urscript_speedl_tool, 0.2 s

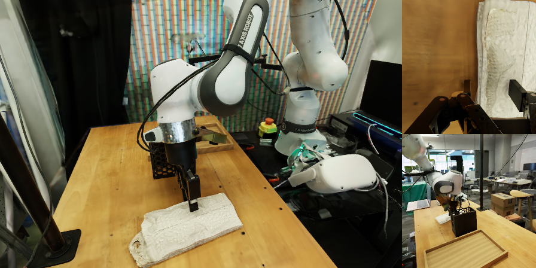R -28 408 382, 15 95 -28, 37 -31 -88, 49. Camera 434, 0 48 88, 100 0 0

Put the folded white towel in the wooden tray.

speedl(in_tool([0.000, -0.009, 0.030, 0.03, 0.01, -0.03]), a=5)
rq_move(122)
